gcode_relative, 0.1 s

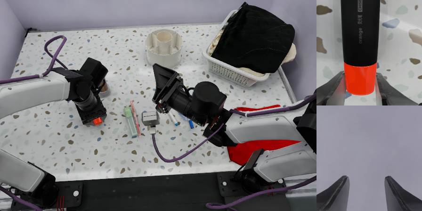R 281 -35 218, 65 76 -1, -16 15 98, 35. L 237 175 36, 27 8 -96, 37 -93 3, 26. Camera -136 -21 718, 52 -2 -85, -6 -100 -1

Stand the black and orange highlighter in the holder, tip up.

T1 G91 G1 X0.0 Y0.0 Z0.0 A0.0 B0.0 C0.0 S34.0
T2 G91 G1 X-6.3 Y-2.2 Z21.7 A-0.5 B-1.9 C-5.7 S0.0
